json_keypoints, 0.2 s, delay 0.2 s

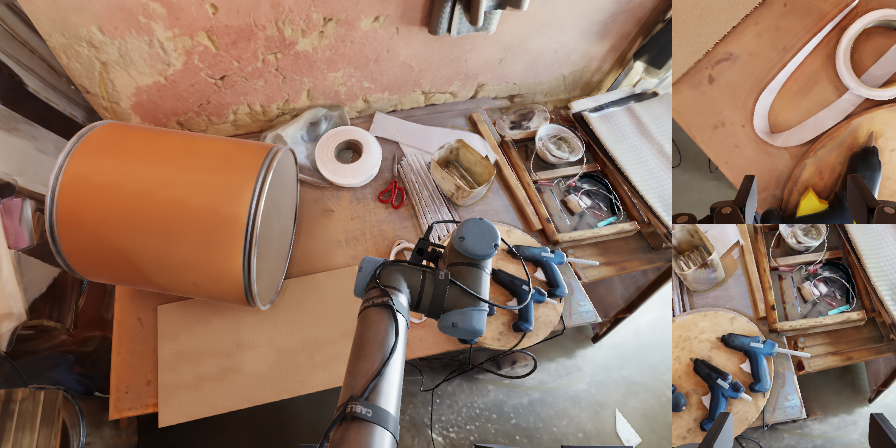R 373 -367 431, 48 -1 -88, 2 -100 2, 87. L 403 60 152, 0 0 -100, 89 -45 0, 64. Camera 133 298 1058, 45 0 -89, 0 -100 0
{"right": {"points": [315.6, -366.4, 536.7, 371.9, -313.8, 430.2, 373.7, -420.8, 432.1]}, "left": {"points": [402.2, 59.7, 272.4, 440.0, 40.5, 152.5, 365.2, 78.5, 152.2]}}

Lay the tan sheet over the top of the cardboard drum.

{"right": {"points": [315.6, -366.4, 536.7, 371.9, -313.6, 430.2, 373.7, -421.1, 432.1]}, "left": {"points": [343.0, 179.5, 282.5, 382.1, 170.5, 162.7, 305.0, 188.1, 162.3]}}
